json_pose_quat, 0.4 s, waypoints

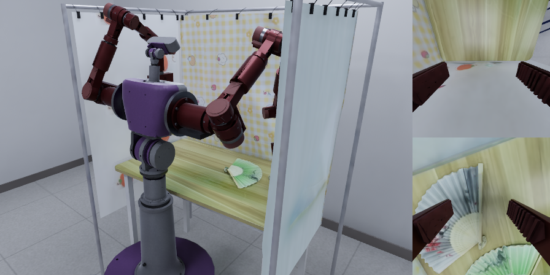R 447 -427 87, -6 -23 -97, -97 24 0, 73. L 378 372 322, 0 -1 -100, -100 -2 0, 92. Camera -810 -966 741, 72 60 -34, 64 -77 0
{"right": {"position": [0.447, -0.427, 0.087], "rotation": [0.096, 0.612, -0.782, 0.074], "gripper": 0.073}, "left": {"position": [0.378, 0.372, 0.322], "rotation": [0.005, 0.715, -0.699, 0.003], "gripper": 0.092}}

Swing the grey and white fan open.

{"right": {"position": [0.446, -0.436, 0.065], "rotation": [0.095, 0.612, -0.782, 0.074], "gripper": 0.061}, "left": {"rotation": [0.004, 0.714, -0.700, 0.003]}}
